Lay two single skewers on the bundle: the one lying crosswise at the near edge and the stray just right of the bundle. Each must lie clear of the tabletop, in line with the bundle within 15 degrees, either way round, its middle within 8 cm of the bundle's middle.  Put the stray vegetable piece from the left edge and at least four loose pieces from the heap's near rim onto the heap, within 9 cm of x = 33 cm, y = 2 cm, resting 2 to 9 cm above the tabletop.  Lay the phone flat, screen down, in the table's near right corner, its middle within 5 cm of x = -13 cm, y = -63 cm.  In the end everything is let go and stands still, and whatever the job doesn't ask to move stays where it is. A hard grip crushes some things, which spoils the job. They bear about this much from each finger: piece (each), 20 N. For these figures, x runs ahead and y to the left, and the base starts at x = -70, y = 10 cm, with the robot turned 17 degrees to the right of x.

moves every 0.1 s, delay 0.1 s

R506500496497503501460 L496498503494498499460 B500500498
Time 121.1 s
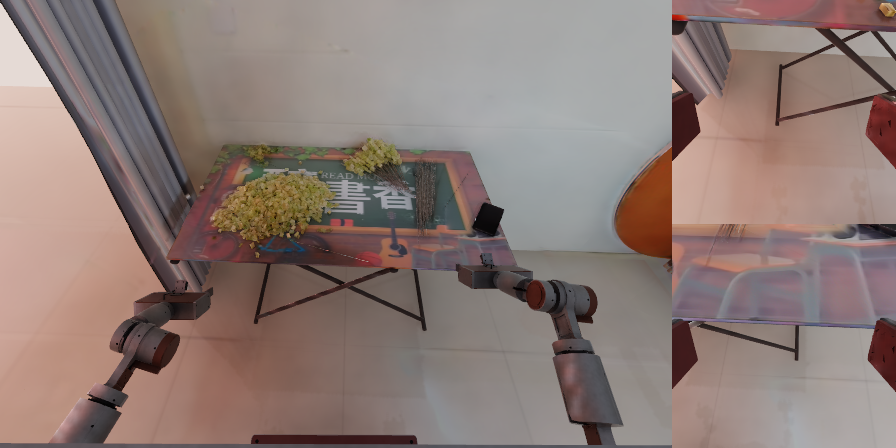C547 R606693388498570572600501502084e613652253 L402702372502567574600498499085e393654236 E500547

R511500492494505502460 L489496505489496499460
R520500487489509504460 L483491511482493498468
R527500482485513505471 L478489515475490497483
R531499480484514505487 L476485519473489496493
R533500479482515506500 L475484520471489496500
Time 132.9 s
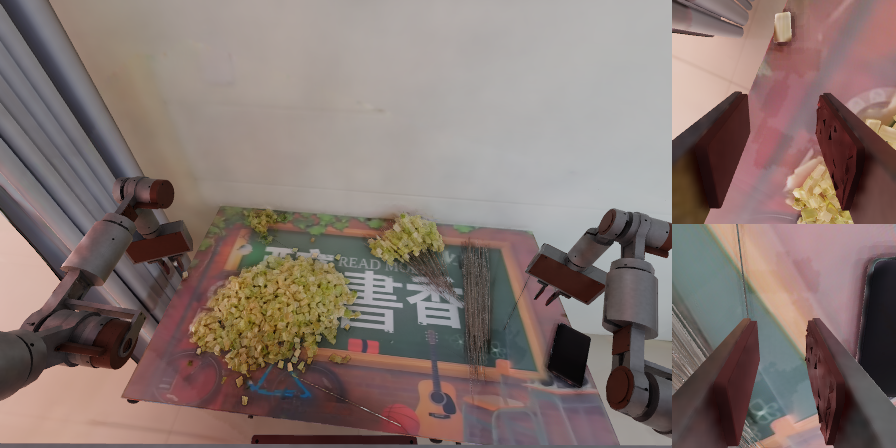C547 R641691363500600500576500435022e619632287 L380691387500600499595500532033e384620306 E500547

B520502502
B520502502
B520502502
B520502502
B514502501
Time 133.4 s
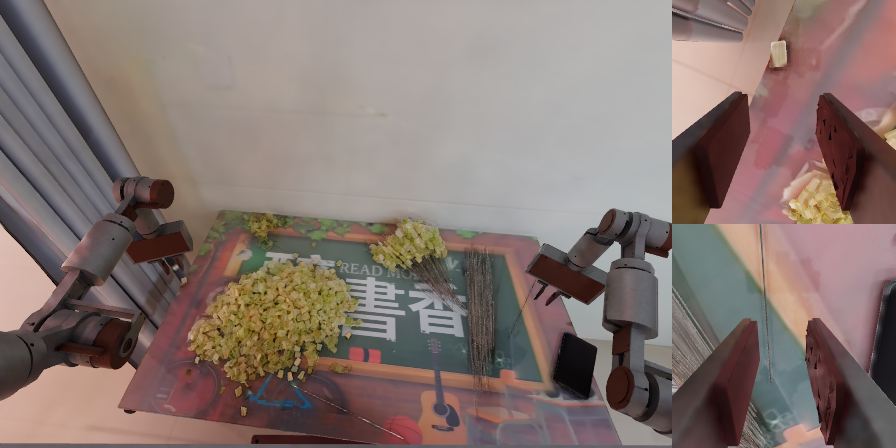C548 R644700359500600500576500435022e621641283 L382700384500600499595500531033e386628302 E500547

B509501501
hold
hold
hold
hold
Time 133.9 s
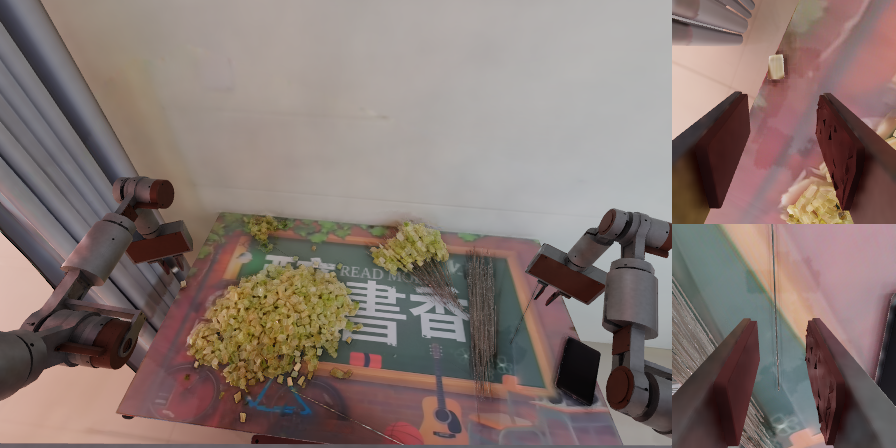C547 R643697363500600500576500435022e621638286 L381697385500600499595500532033e386625304 E500547

hold
L498509500
L497519500
L496528500
L495535500
L497528500
L499519500
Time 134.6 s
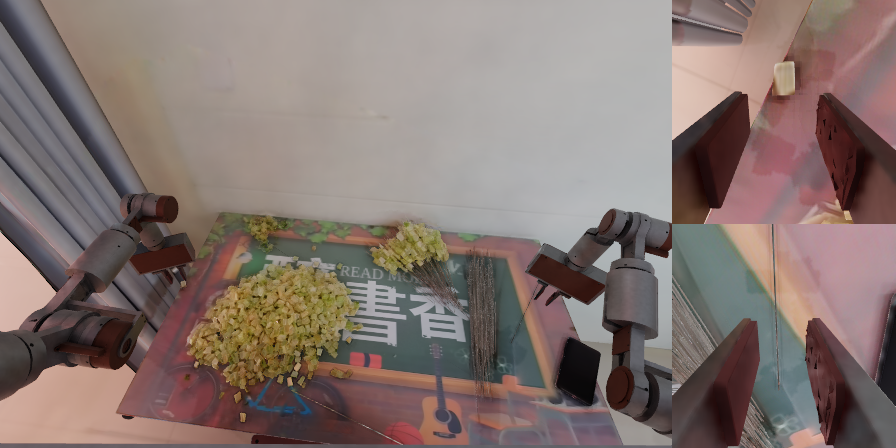C547 R643697363500600500576500435022e621638286 L379710385500600499594500533033e386625304 E500547

L499509500
hold
hold
hold
L501508505
L502515510500501500500
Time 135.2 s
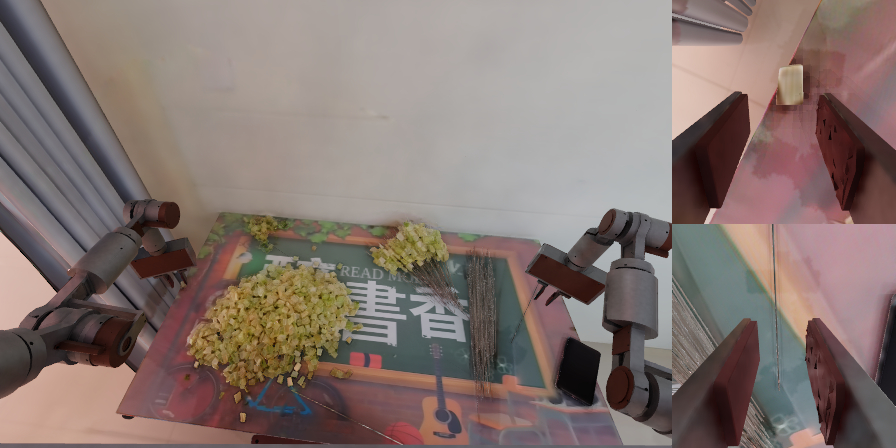C547 R643697363500600500576500435022e621638286 L378715385500600499594501533033e386624306 E500547

L502512507
L501509503
L501506501500500500495
L500501501500500500495
L500499501500500499493
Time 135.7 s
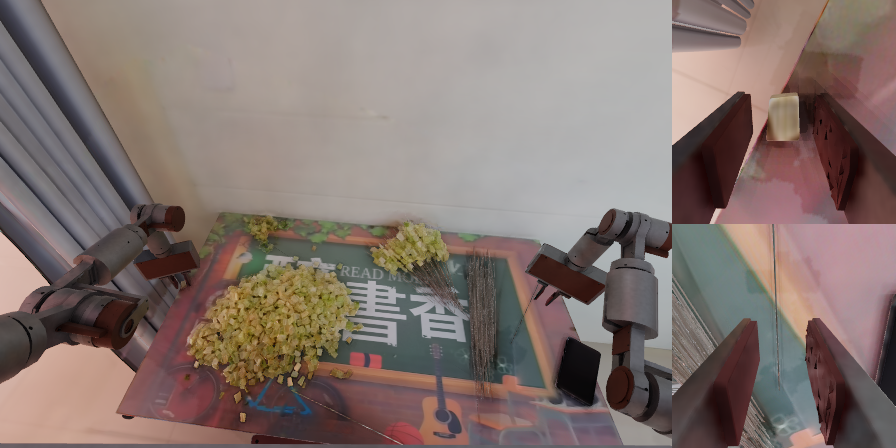C547 R643697363500600500576500435022e621638286 L379720388500600499595501532029e387618311 E500547

L500499500500500499493
L500500500500500500493
L500500500500500500493
L500499500500500500493
L500500500500500500493
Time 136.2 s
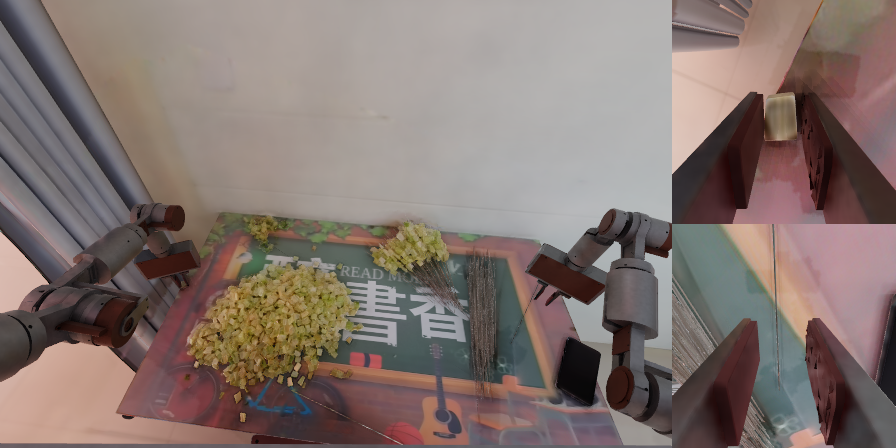C547 R643697363500600500576500435022e621638286 L379720388500600499595500532017e387618311 E500547

L500500500500500500493
L500500500500500500495
L500500500500500500495
L500500500500500500506
hold
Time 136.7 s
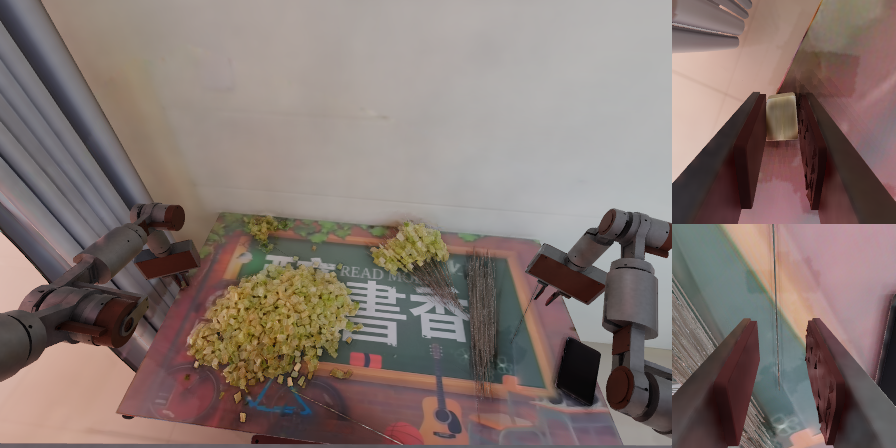C547 R643697363500600500576500435022e621638286 L379720388500600500595500532015e387618311 E500547

hold
hold
L500489500
L500477500
L506467498500502500500
L512459496
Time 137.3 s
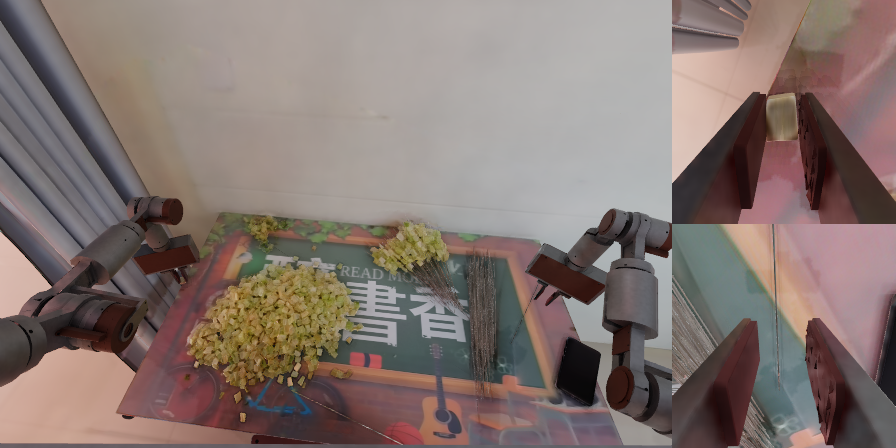C547 R643697363500600500576500435022e621638286 L380712388501600500595500531015e387621309 E500547

L527470492500506500500
L540482490500510500500
L552493488500511500500
L557500486500512500500
L559501486500513500500
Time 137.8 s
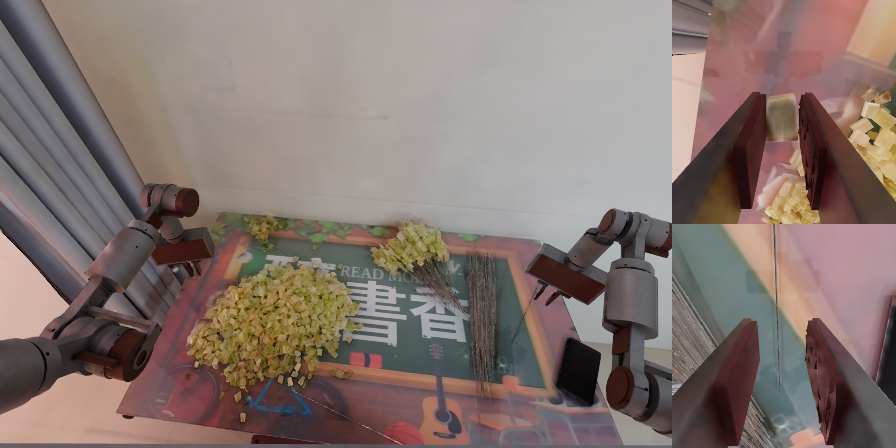C547 R643697363500600500576500435022e621638286 L399700384500600500599500517016e394629302 E500547

L559500486500513500500
L558500486500512500500
L558501486500512500500
L559501486500513500500e519501498
L558500486500513500500e516498501
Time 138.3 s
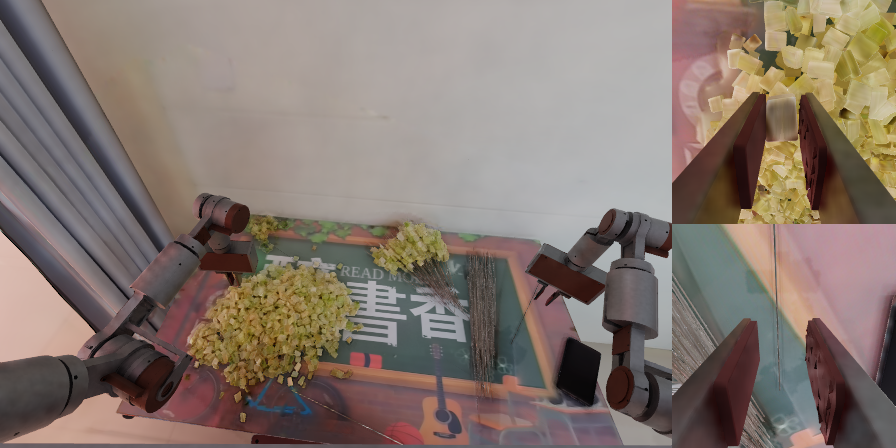C547 R643697363500600500576500435022e621638286 L431701376500600500600500493016e409633298 E500547

L548500489499511500500
L541500491499509500500
L527503494500505500500
L515506497500503500500e496498504
L506504498e491498504
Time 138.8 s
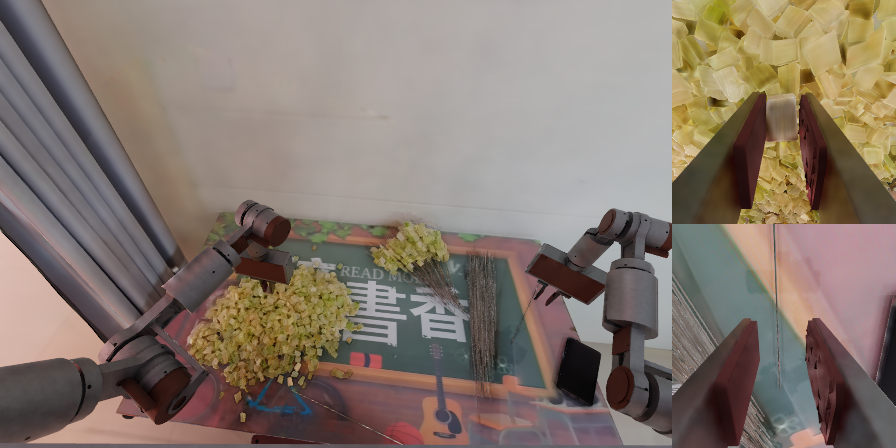C547 R643697362500600500576500435022e621638286 L453701371500600499597500476016e417632299 E500547

L500501500
hold
hold
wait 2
L500500500500500500515
L500500500500500500515
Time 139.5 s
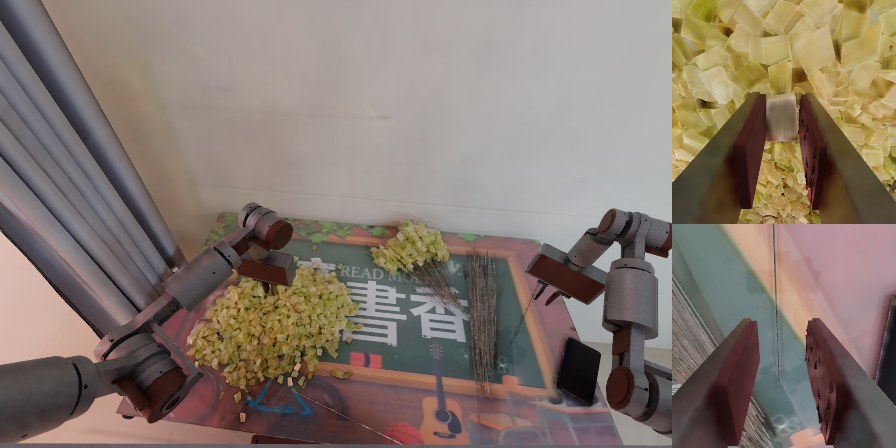C547 R643697363500600500576500435022e621638286 L454702371500600499597500475020e415631300 E500547

L500500500500500499505
hold
hold
hold
L498495494500501500500
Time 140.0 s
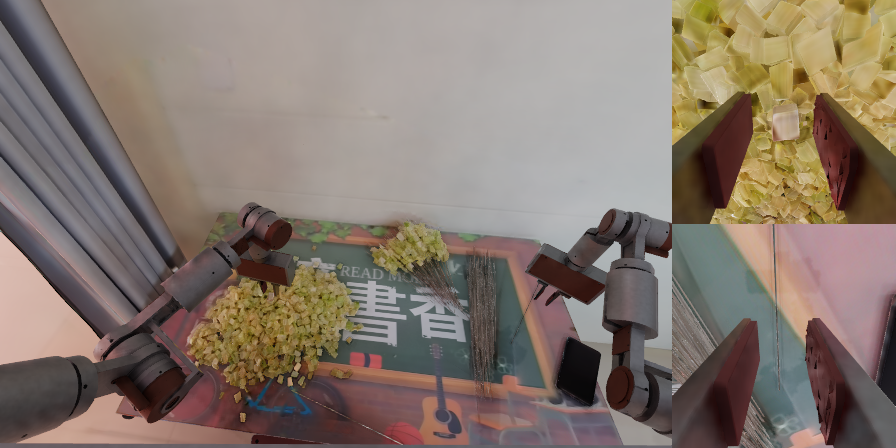C547 R643697363500600500576500435022e621638286 L453702371500600499597500475030e414632299 E500547

L497490488500502500500
L493495473500506500500
L490499458500510500500e470524474
L486502446500513500500e464526467
L483503440500514500500
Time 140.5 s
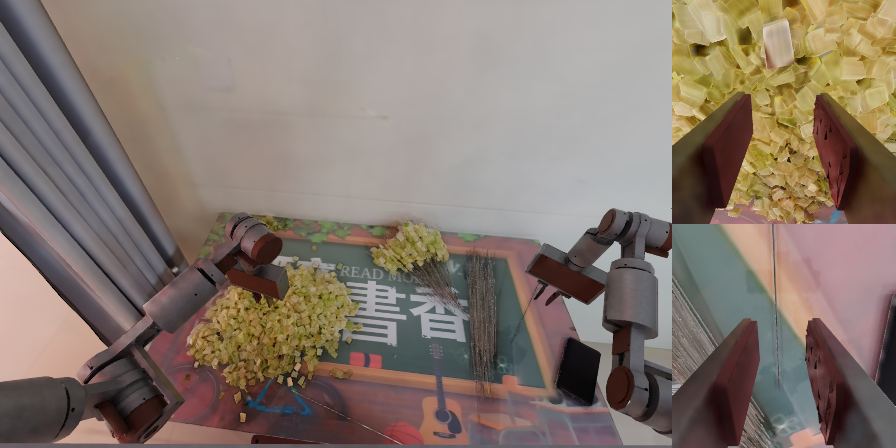C547 R643697362500600500576500435022e621638286 L450699357500600500593500464030e406639291 E500547

L484503437499514500500
L484502438499514500500
L484501438500514500500
L484502438500515501500
L485503442500514501500
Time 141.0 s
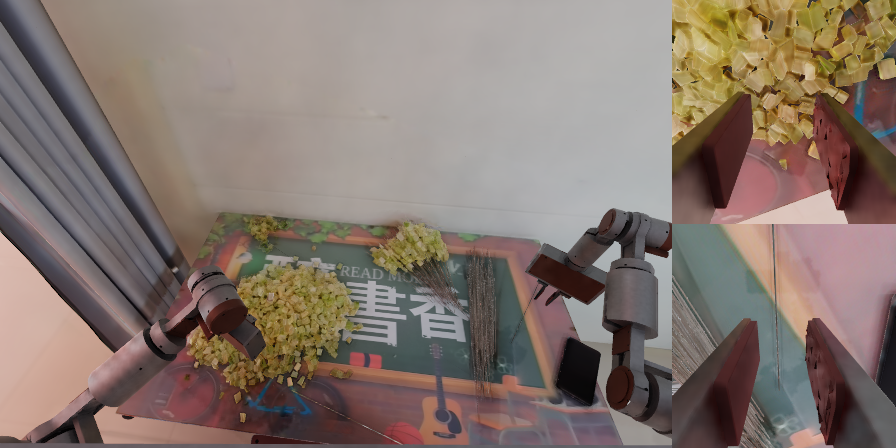C547 R643697363500600500576500435022e621638286 L442699325500600500580500440030e390651269 E500547

L486504447499512500500
L490518463499508500500
L494530478500505500500e490505469
L497529489e499504476
L499525496
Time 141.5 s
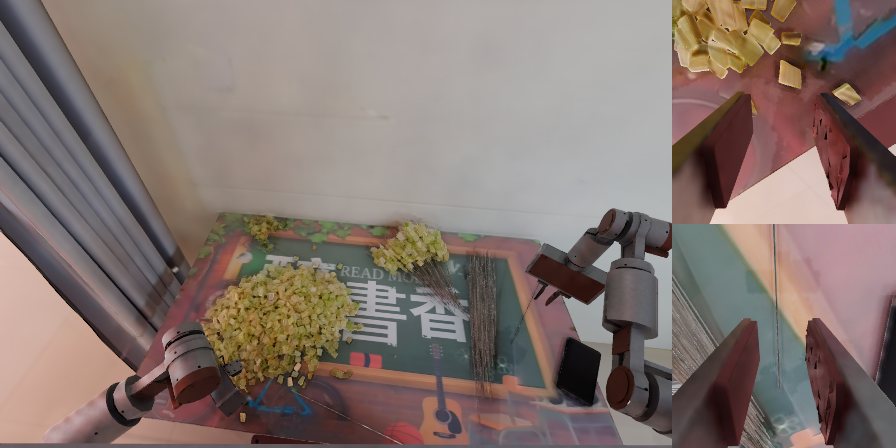C547 R643697363500600500576500435022e621638286 L437708304500600500569500427030e379654252 E500547

L500513499
L500503499
hold
hold
L502505501500498500500
L504511502500496500500
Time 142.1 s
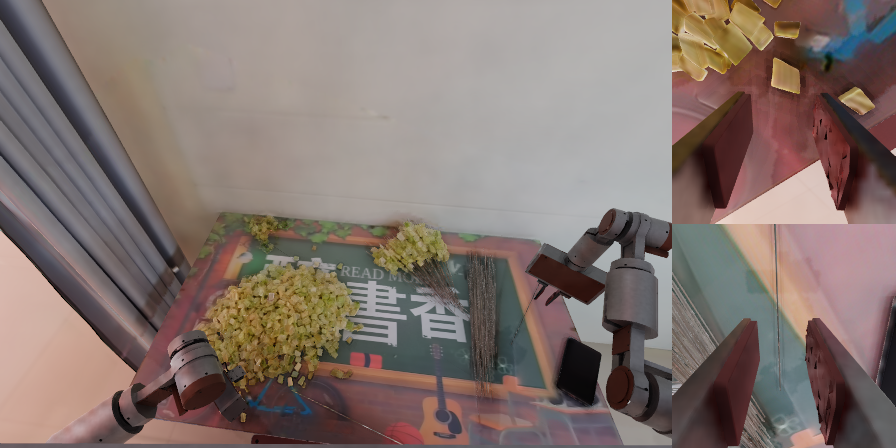C547 R643697362500600500576500435022e621638286 L437714304500600500569500428030e379655250 E500547

L503512502500496500500
L502511502
L501509501
L500508500e505502494
L500504500500499500495e505502494
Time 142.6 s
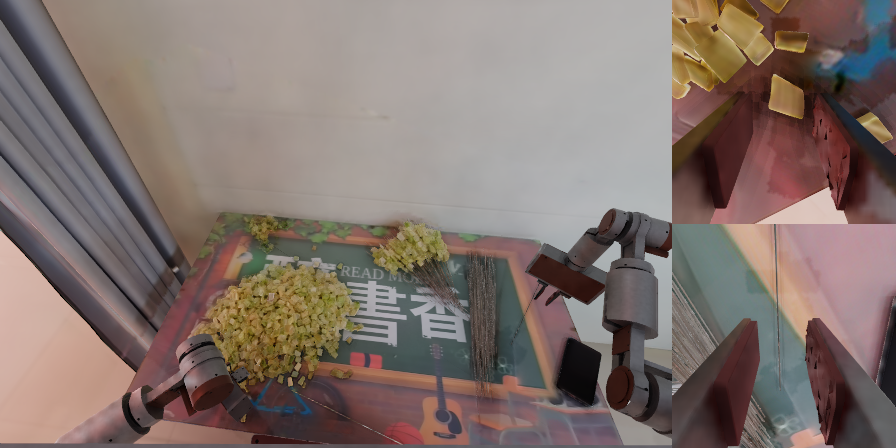C547 R643697362500600500576500435022e621638286 L438719305500600500572500430030e381655248 E500547

L501501499500499500495
L500500500500500500493
L500500500500500500493
L500500500500500500493
L500500500500500500493
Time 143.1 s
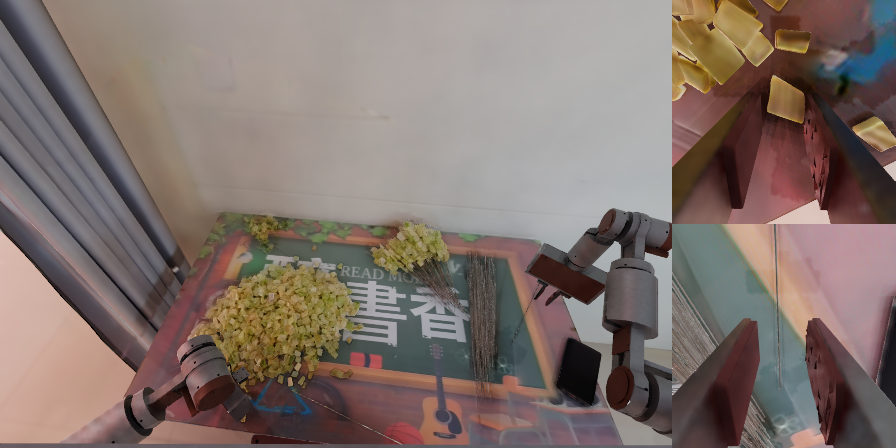C547 R643697362500600500576500435022e621638286 L438720305500600500572500431018e382656247 E500547

L500500500500500500493
L500500500500500500494
L500500500500500500495
L500500500500500500506
hold
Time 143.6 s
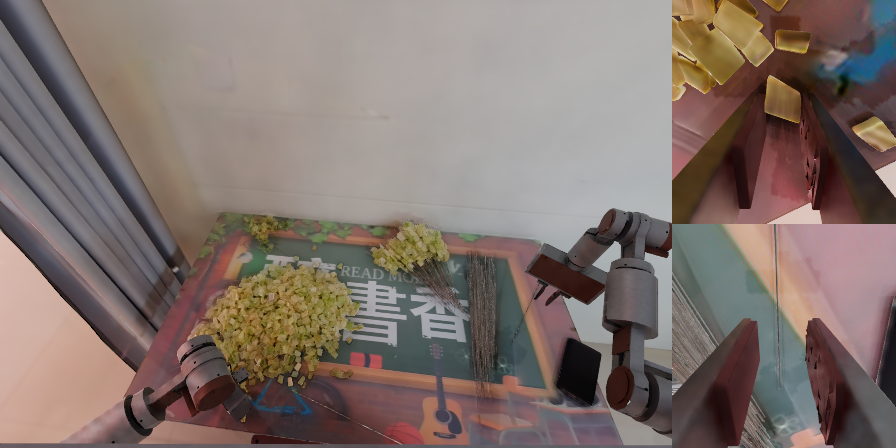C547 R643697362500600500576500435022e621638286 L438720305500600500572500431016e382656247 E500547

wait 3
L500488500
L500475500
L502464507500499500500
L504457514500498500500
L510467532500496500500
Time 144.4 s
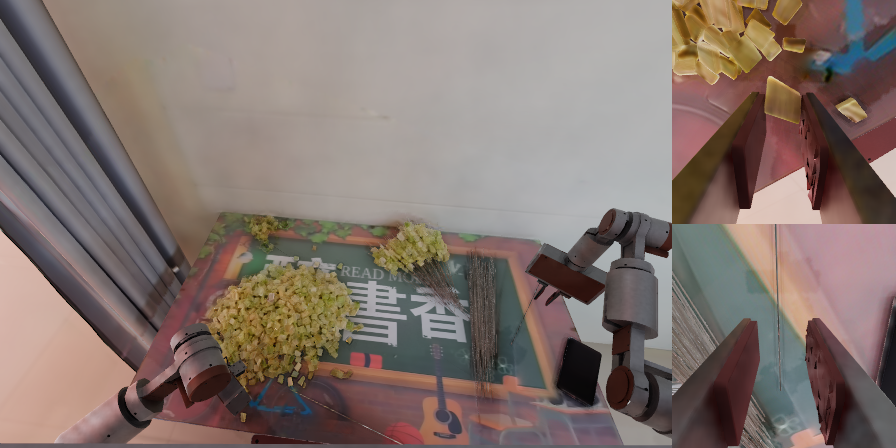C547 R643697363500600500576500435022e621638286 L439706307499600500573500432016e386655254 E500547

L515481547500494500500
L518490556501493499500
L520496562501492499500
L520498563500492500500
L520497563500492500500
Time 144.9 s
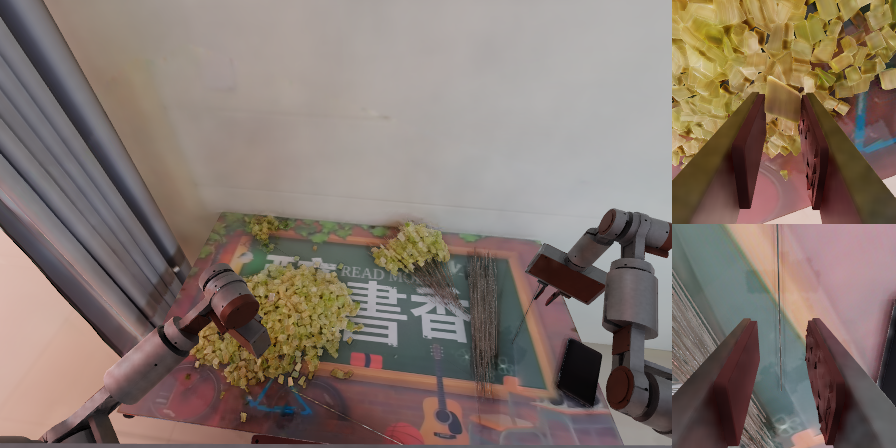C547 R643697362500600500576500435022e621638286 L447701333499600500581500441016e398649273 E500547

L520497563500492500500
L520497563500492500500
L517497555501493500500
L515496547501495499500
L510501531500497500500e506474529
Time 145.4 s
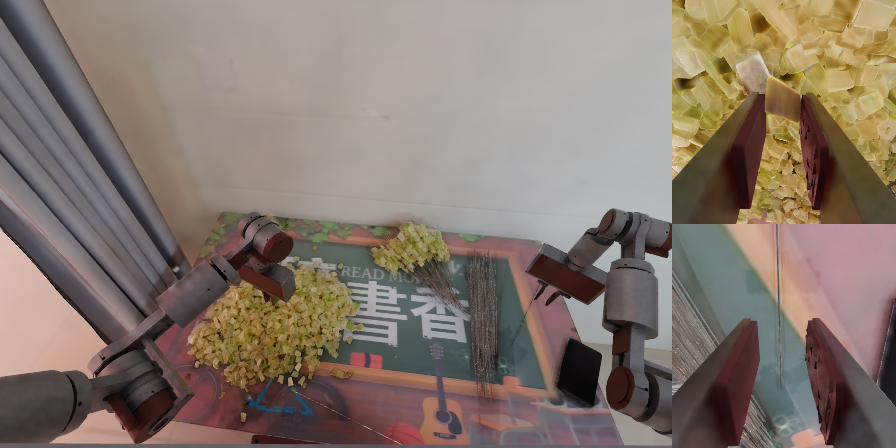C547 R643697362500600500576500435022e621638286 L457701367499600499589500454016e412634297 E500547

L506505517500498500500e498482519
L502502508
L500500502
hold
hold
